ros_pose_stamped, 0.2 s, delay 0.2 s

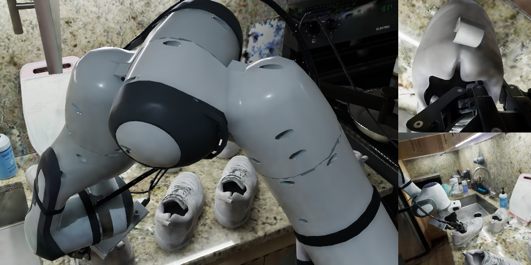R 522 86 58, 21 -5 -98, -10 99 -7, 19. Camera -130 476 883, 53 -63 -57, -77 -64 0
pose: {position: {x: 0.5217, y: 0.0855, z: 0.0576}, orientation: {x: -0.054, y: 0.993, z: -0.030, w: 0.103}}
gripper: {position: 0.0191}

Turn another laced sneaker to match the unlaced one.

pose: {position: {x: 0.5087, y: 0.0946, z: 0.1395}, orientation: {x: -0.052, y: 0.994, z: -0.018, w: 0.094}}
gripper: {position: 0.0001}
